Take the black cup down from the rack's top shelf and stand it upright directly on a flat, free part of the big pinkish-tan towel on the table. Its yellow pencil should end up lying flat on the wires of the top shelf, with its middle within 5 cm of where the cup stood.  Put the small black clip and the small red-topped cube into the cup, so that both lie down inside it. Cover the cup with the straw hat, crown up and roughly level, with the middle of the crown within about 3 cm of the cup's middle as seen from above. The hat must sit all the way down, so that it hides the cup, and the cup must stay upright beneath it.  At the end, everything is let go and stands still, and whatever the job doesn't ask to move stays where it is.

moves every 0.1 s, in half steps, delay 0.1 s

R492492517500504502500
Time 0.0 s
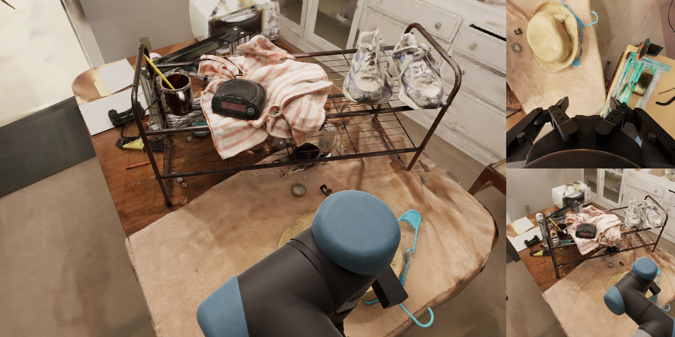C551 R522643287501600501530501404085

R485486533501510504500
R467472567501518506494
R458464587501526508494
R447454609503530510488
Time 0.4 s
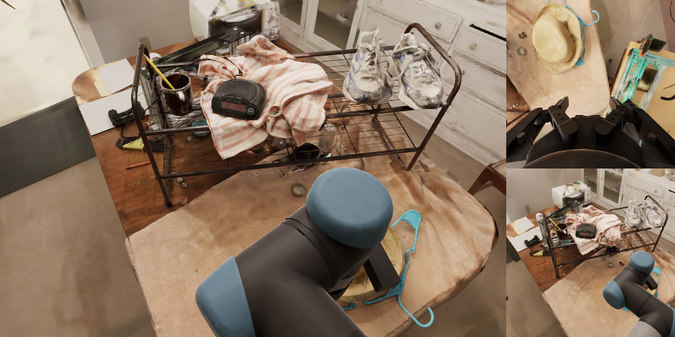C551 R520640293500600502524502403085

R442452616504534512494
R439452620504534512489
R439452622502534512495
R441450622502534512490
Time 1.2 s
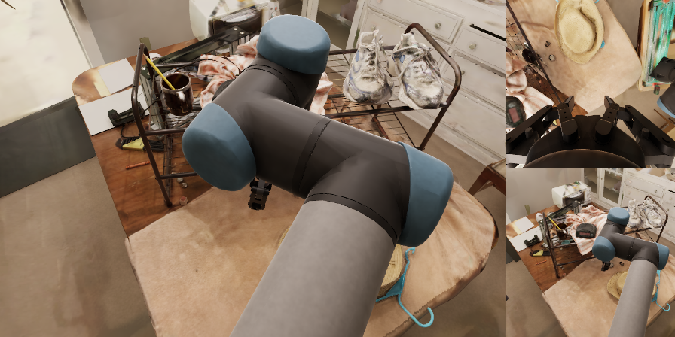C551 R498621338488599509479507402060

R439454622502534512495
R439456622502534512490
R439460624502534512495
R439468624502532512490
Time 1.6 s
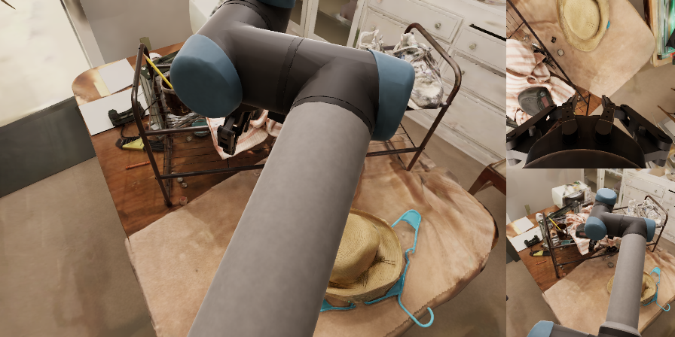C551 R488611361484598514458506409050

R438474628502532512495
R438482628501532510490
R436486629501532510495
R436492629501530510491
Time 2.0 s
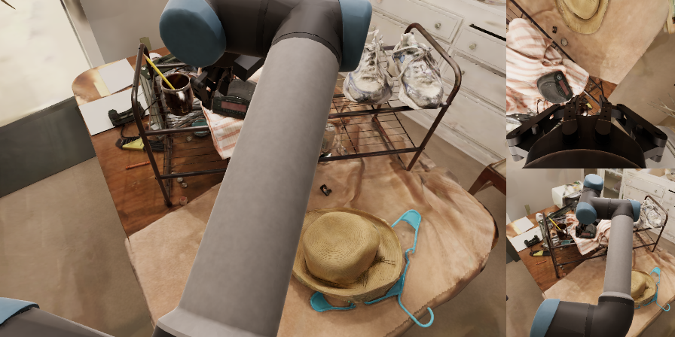C551 R477606384481596520440505420040

R436496631502530512500
R441498622501528510492
R445500611499526510500
R459502583499518506495
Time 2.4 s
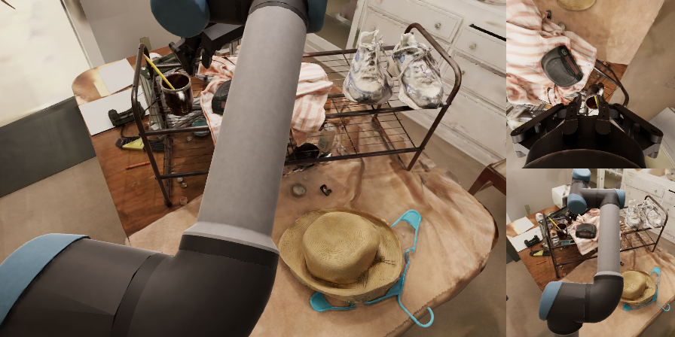C551 R466604407480595525426502432031

R470504561499514506500
R484506529498506502500
R492506511
R498506498
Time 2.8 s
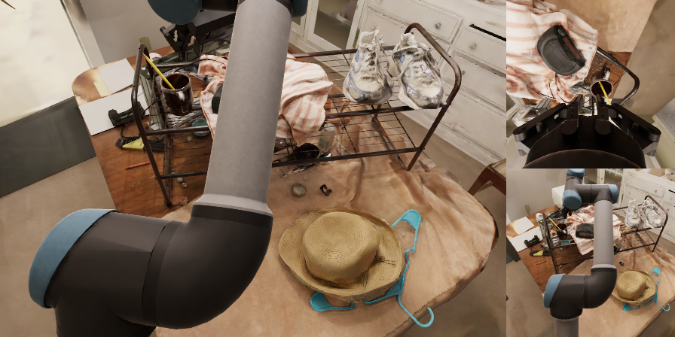C551 R462603417479594527421500438028

R498506498
R498506498
R498506500
R498506500
R500504500
hold
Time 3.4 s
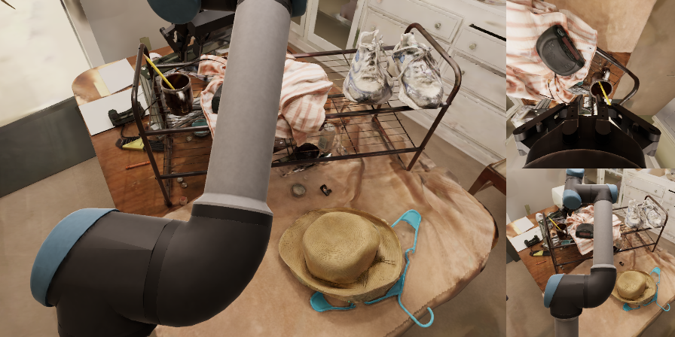C551 R462604417479594527421500438028

hold
hold
R495518505
R489536510
R484554512
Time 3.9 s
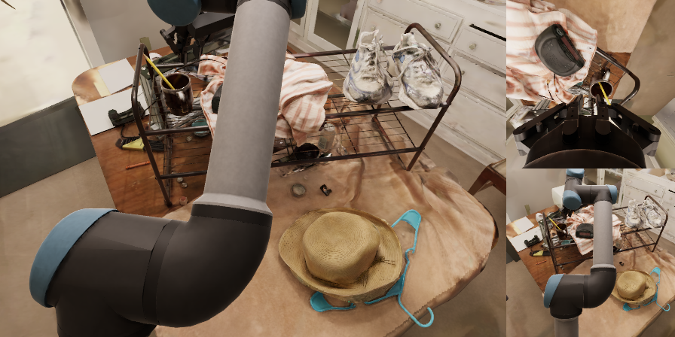C551 R461606418479594526421500438028

R482556515
R484548512
R487534510
R493524505
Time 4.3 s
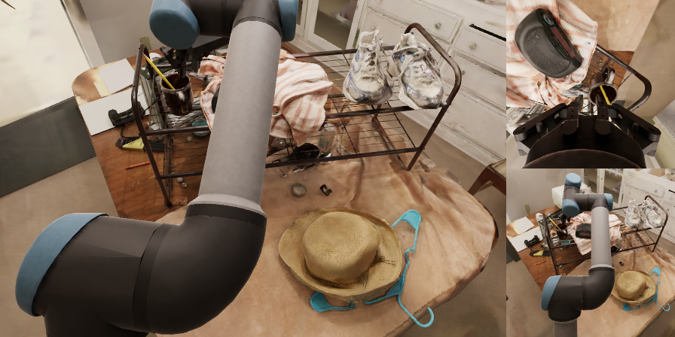C551 R458617420479594526421499438028

R493524505
R493524505
R491522507
R493522507
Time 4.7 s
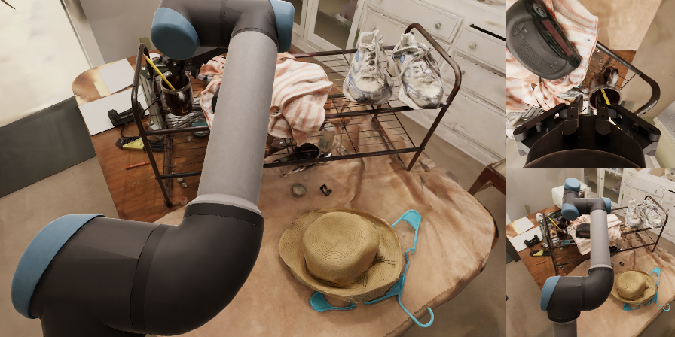C551 R457622422479594526421499438028

R493522507
R497518505
R498506500
R500502500502500500472
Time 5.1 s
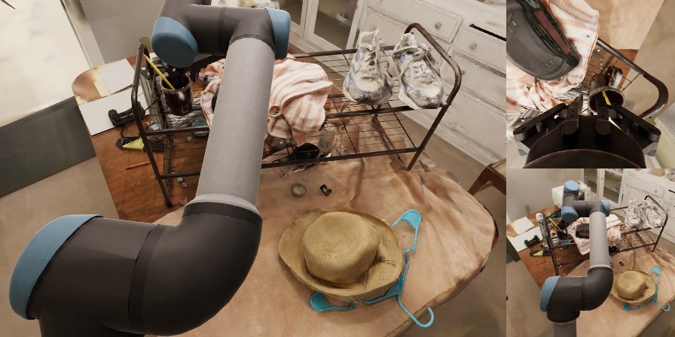C551 R456625423479594526422500438028

R500502500502500500472
R500500500502500500472
R500496498500500500487
R500496498500500500491
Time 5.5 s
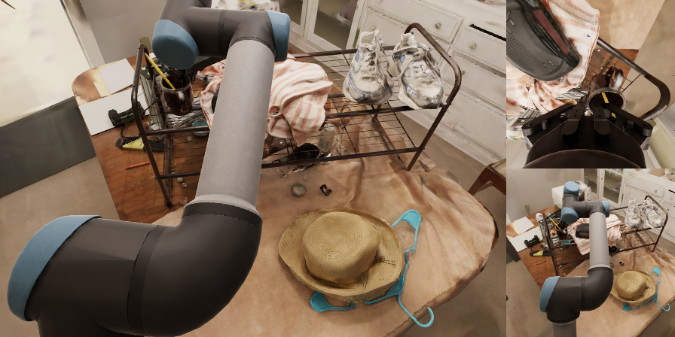C551 R456626423479594527422500438009

R500496500500500500491
R500498502500500500491
hold
hold
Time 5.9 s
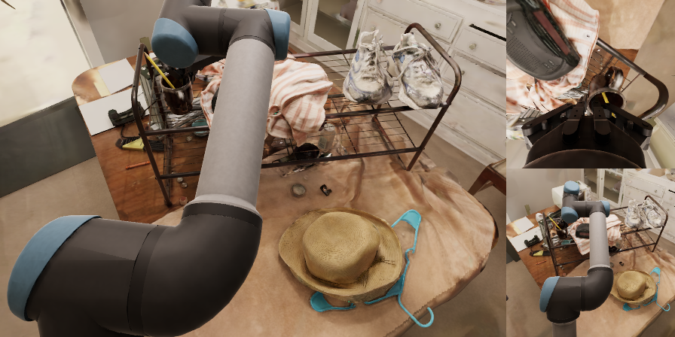C551 R456625423479594527422500438009

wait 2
R500484498
R501466496
R503450481
R504452471
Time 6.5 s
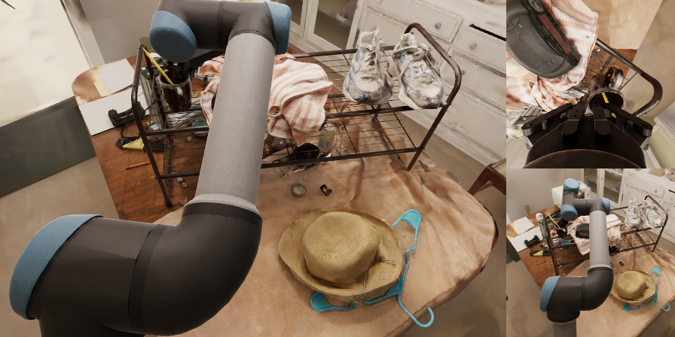C551 R456621422479594527422500438009

R509466436
R513478411
R518488386
R520486386
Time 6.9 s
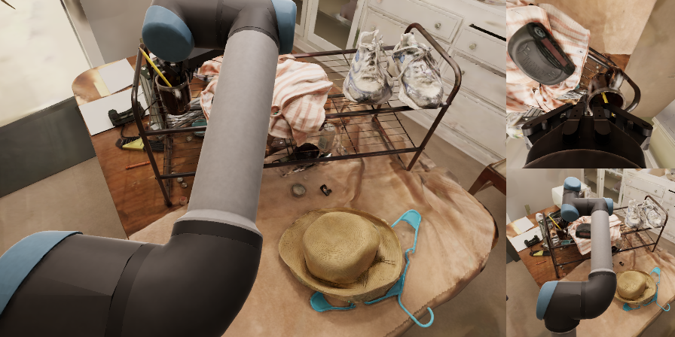C551 R457617410479594526421499438009

R519492384502498500491
R522496386502496500491
R525510379502484500491
R532522374502474500491
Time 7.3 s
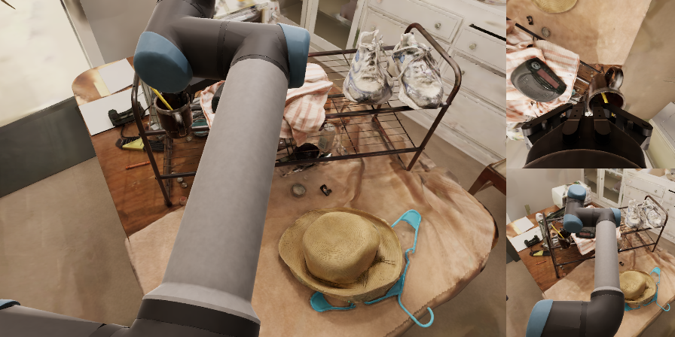C551 R460616392479594526422500437009

R536542370502460500491
R538550371502456500491
R535572382500446502491
R531588392500442502491
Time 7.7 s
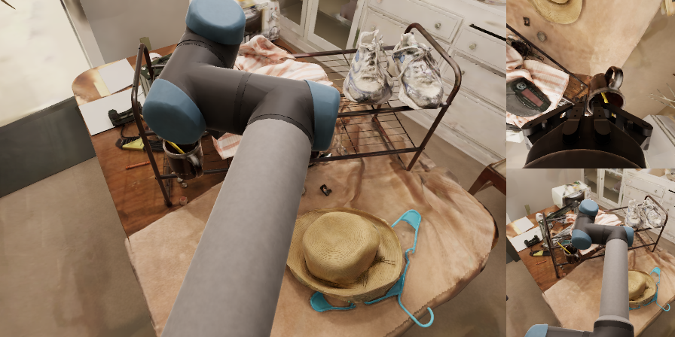C551 R466623369474594521437500422009

R519614424500434500491
R511630448500432500491
R506642473500428500491
R505646477500428502491
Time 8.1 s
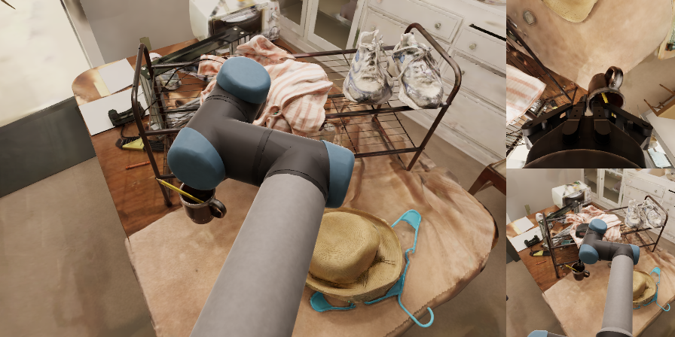C551 R470645354467594508477500403009

R504644483500430500491
R503642481500432500491
R502632486500446500491
R502624488500458500491
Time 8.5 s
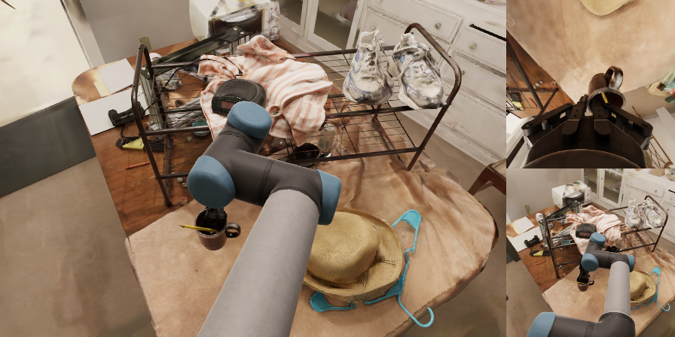C551 R471670351467594493521500402009

R499614492500478500491
R499610494500488500491
R499588496
R500568498
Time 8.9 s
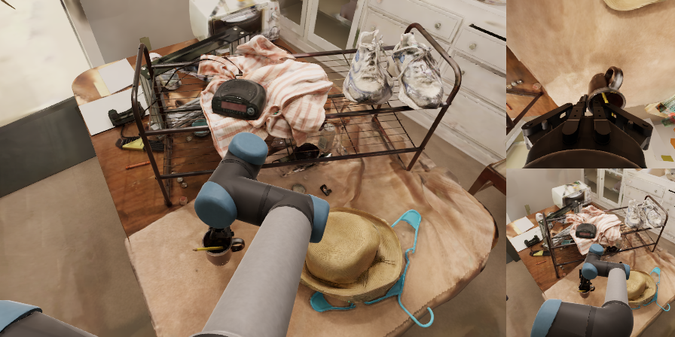C551 R472690350468594489534501406009

R499536496
R497518496
R499504496
hold
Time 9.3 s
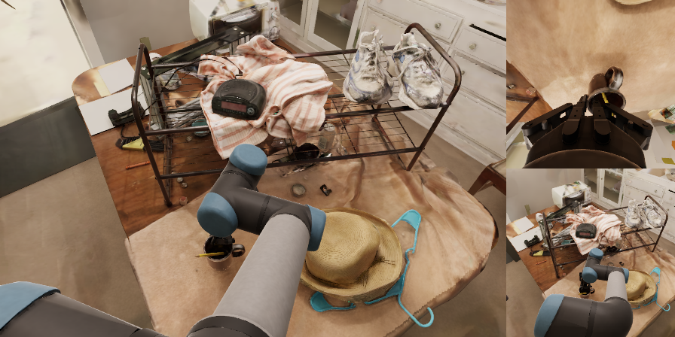C551 R471697349468594489535500406009

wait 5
R500514500
R500526500
R500530500
R500524500
R500520500
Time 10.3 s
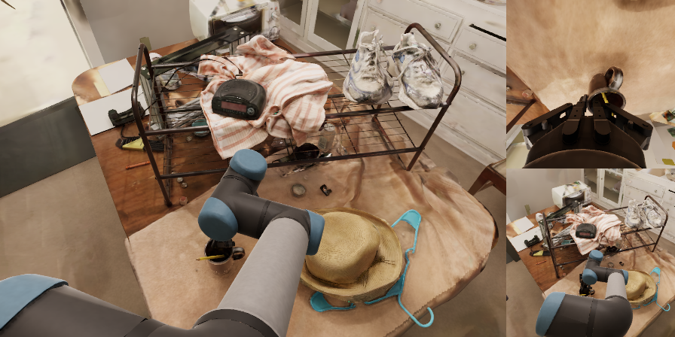C551 R471701349468594489535500406009

R500518500
R500512500
R500506500
R500502500498500500519
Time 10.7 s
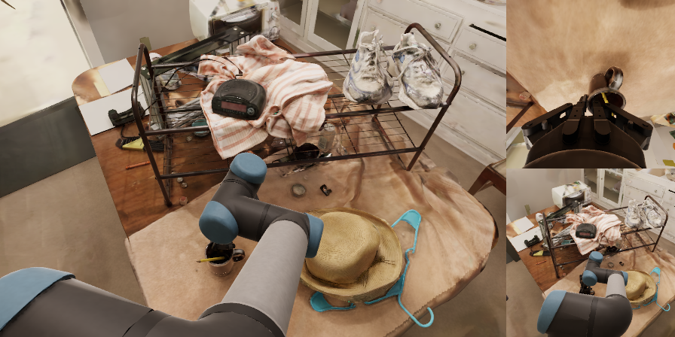C551 R471703349468594489535500406009

R500502500498500500519
R500500500500500500519
R500500500500500500510
hold
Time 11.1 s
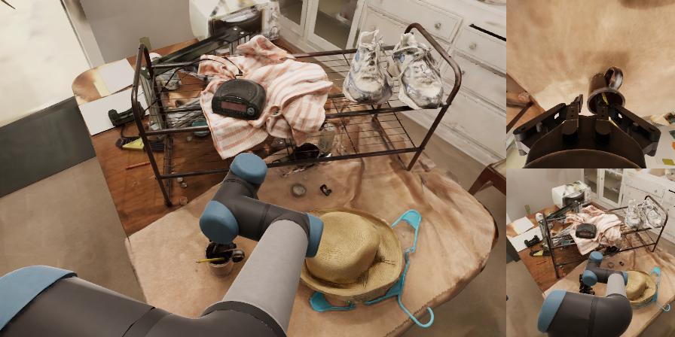C551 R471704349468594488535500406028

hold
hold
hold
R507482503
R511466506
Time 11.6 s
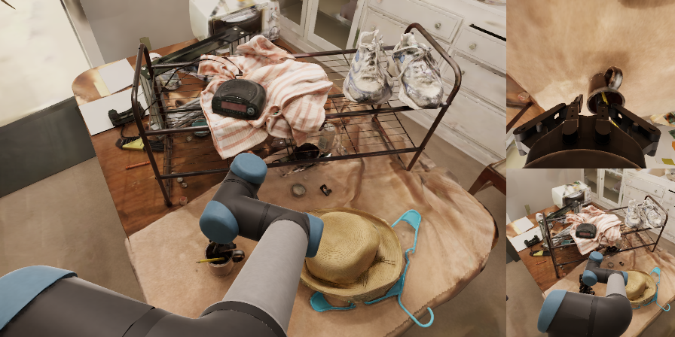C551 R471704349468594488535500406028

R519442507
R523432507500498500500
R520434499497484505500
R511444492493472509500
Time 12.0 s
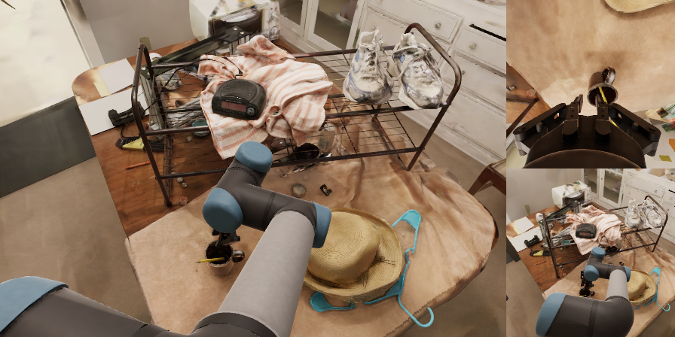C551 R474694350467594487536499407028

R501458482490458516500
R499466476488450518500
R498472472486444518500
R496472470484444518500
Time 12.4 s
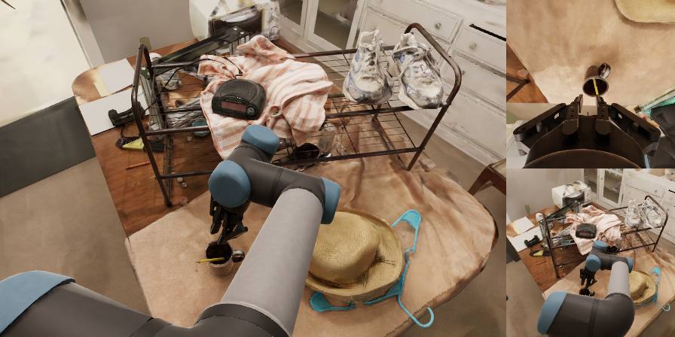C551 R475687347464589472559498419028

R496476474486452516500
R495480479488458514500
R498488486491470509500
R497492490493478507500
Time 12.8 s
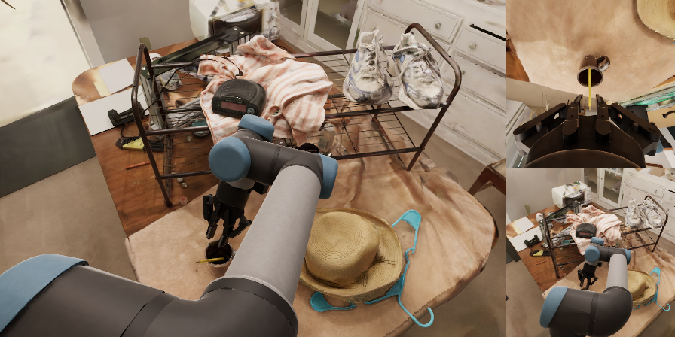C551 R474682342467583454580499440028

R499496496497490505500
hold
hold
hold
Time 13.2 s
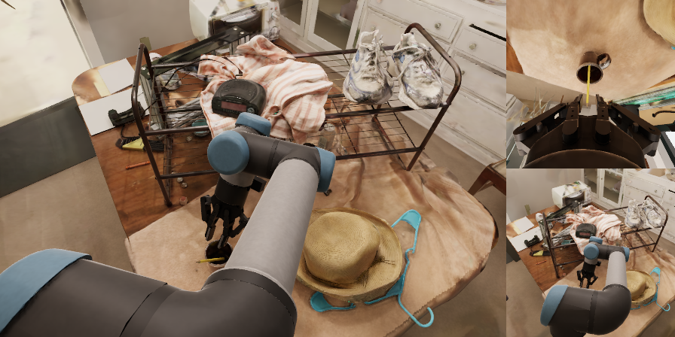C551 R474681341468581450584500446028

hold
R493514493500504500500
R486526486500510500500
R481536481500514500500
R483534480500514500500
R487530482500508500500
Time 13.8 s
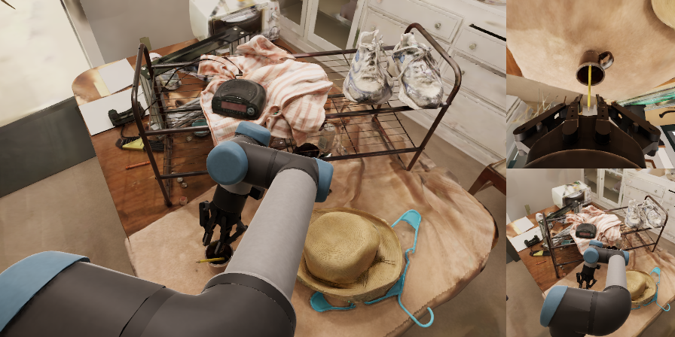C551 R472686339465581452581500441028

R489524483500506500500
R490520487
R488520486
R490520485
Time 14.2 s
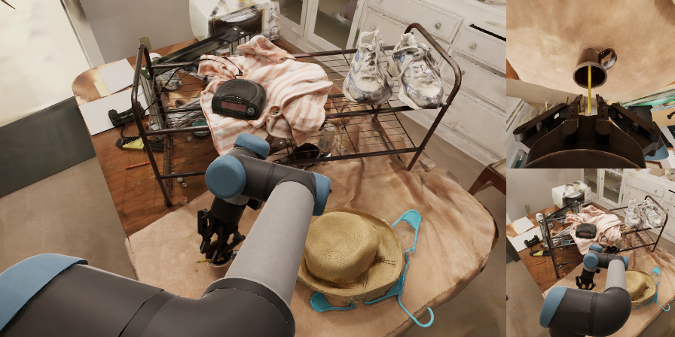C551 R470690337464581453579500439028

R490518485
R493510491
R495502495
R498498498502500500472
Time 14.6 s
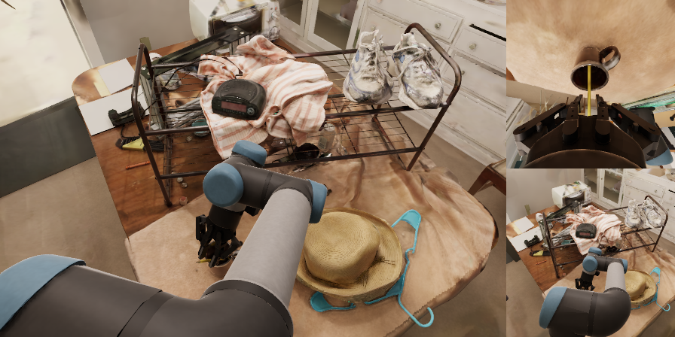C551 R469694335464581453579500439028

R498498498502500500472
R498500498500500500473
R500500498500500500487
R500500500500500500493
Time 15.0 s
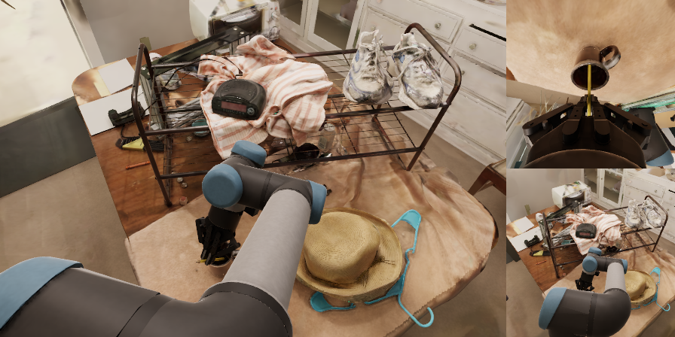C551 R468694334464581454579500439007

R500500500500500500493
R500500500500500500493
hold
R495484493
R488466484
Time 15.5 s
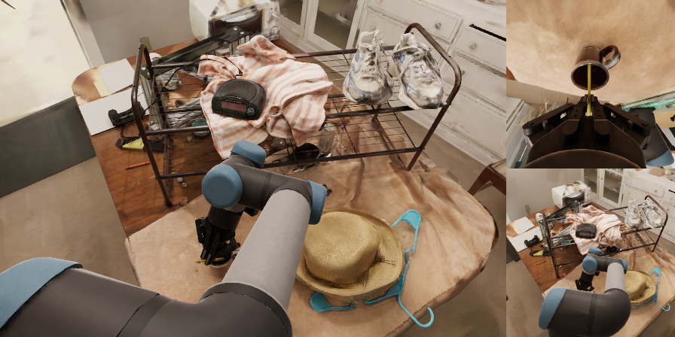C551 R468694334464581454579500439007

R476436471
R470420462
R468408458
R468408458502498500493
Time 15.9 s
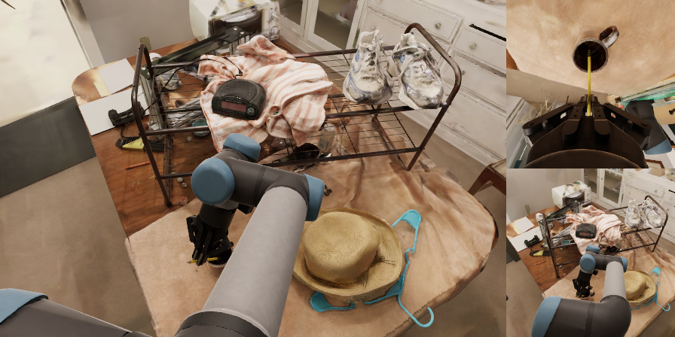C551 R464682329464581454579500439007

R480414485512484500493
R491416509522470499493
R508418541534452499493
R514414555540444498493
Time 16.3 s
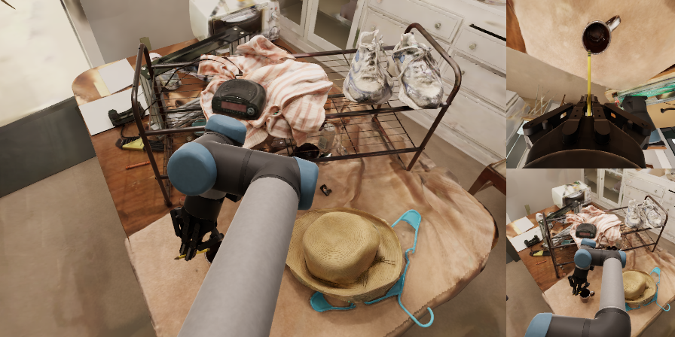C551 R461669326468584456584504446007

R520410568546436499493
R519406572548434497493
R519402574550432497493
R519402572550430497493
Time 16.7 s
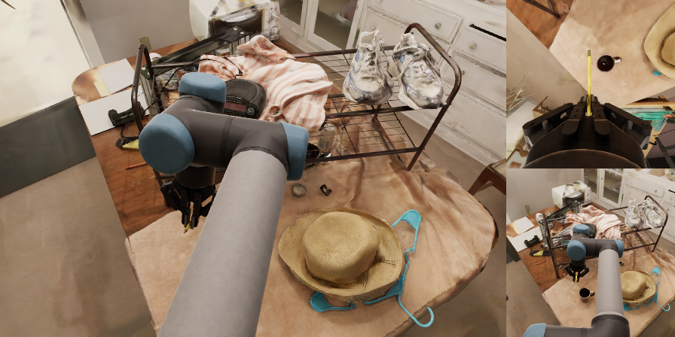C551 R464654337482594470598513482007

R519402572550430499493
R519402574550430499493
R509410592549434501493
R501422607545438504493
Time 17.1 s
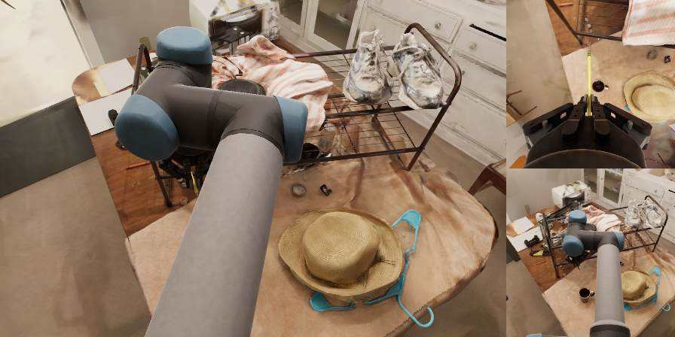C551 R467635352491600498593509535007

R484448628537446507493
R475468637529454508493
R464490645522462511493
R462498645518466512493
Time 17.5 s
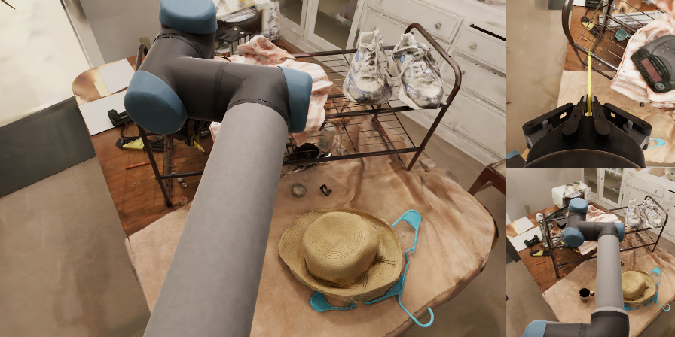C551 R465626371485598515578502562007

R461508637514472512493
R462508631512474510493
R469520608507482509493
R474530587505488505493
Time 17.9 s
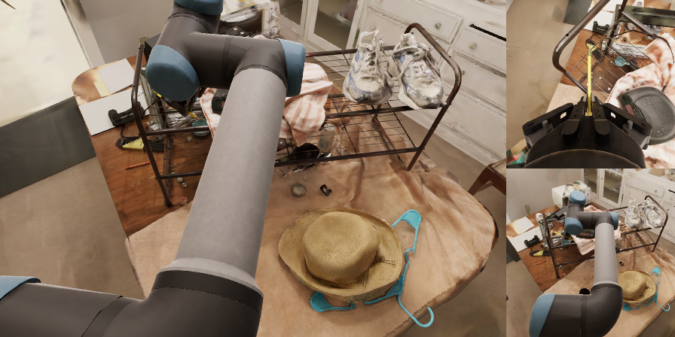C551 R457627399474594521564500577007

R482536559
R485534547
R492522525
R496510513
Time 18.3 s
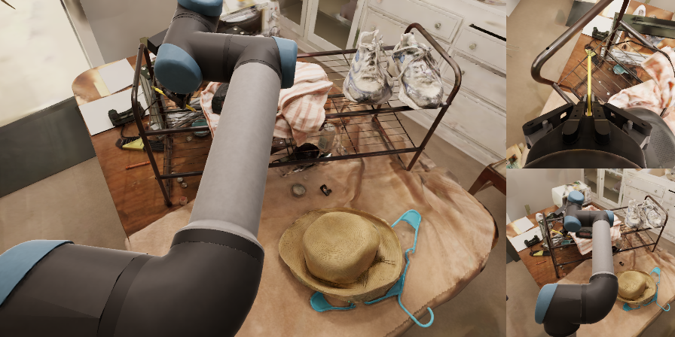C551 R454632409471593521561501579007

R501502504
R501502504
R501502504
hold
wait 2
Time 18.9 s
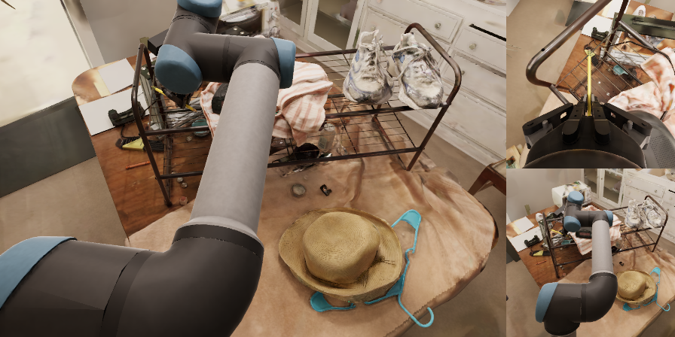C551 R454633410471593522561500579007

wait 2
R500514500
R498526498
R498530498
R500522498
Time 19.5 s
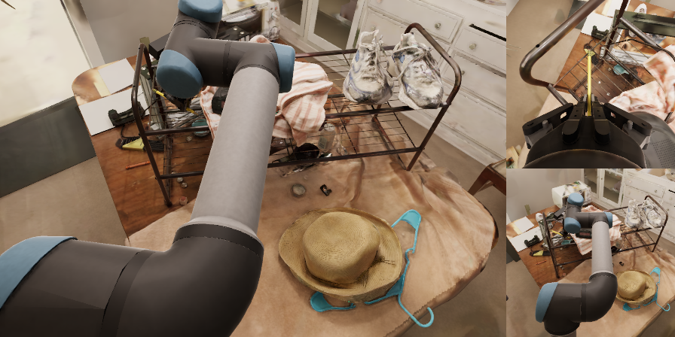C551 R453636410471593521561501579007

R500514498
R500516498
R502510498
R502504498
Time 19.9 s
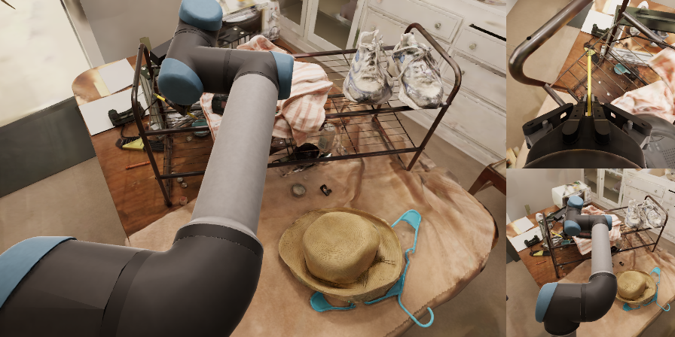C551 R453639411471593521561500579007

R502500498500500500514
R502498498500500500513
R502498498500500500513
R502500498500500500505
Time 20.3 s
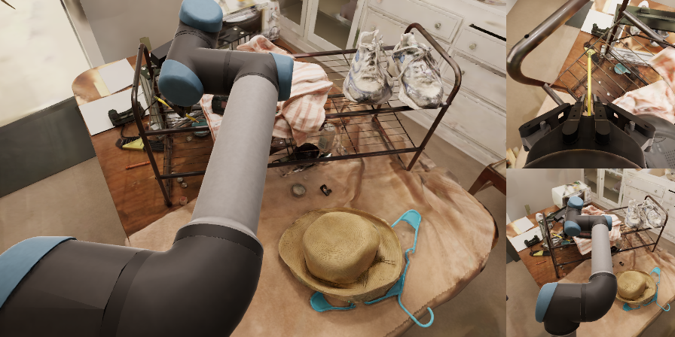C551 R453640411471593521561501579018

hold
hold
hold
hold
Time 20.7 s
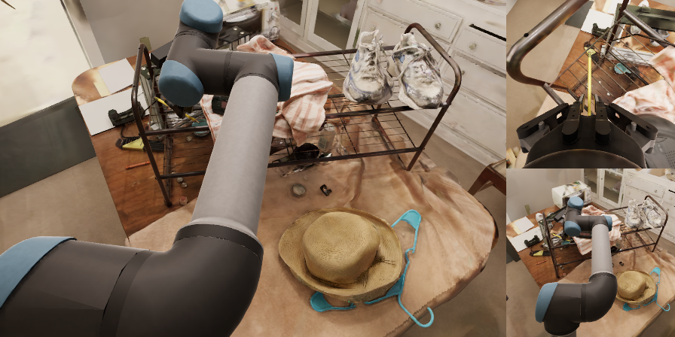C551 R453640410471593521561501579020

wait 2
R504480497
R505464495
R515452478
R521456463
R538466426502502500508
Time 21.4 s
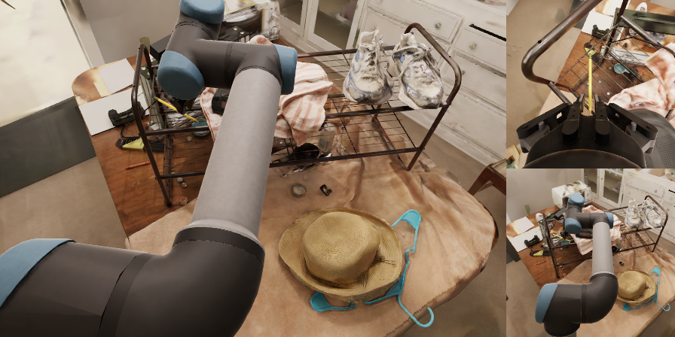C551 R455634408471593521561501579020

R546478400502504500508
R559486376502506500514
R562488372500504502507
R580502385500506502511
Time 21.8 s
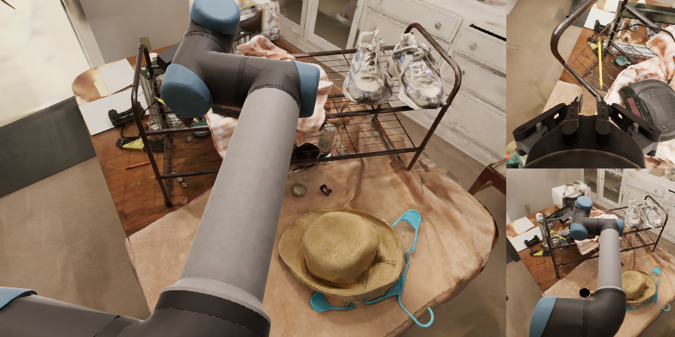C551 R464630390472593523563500578031

R597516401502508502505
R617540443502512502505
R625552470502512502500
R631564497502514502500
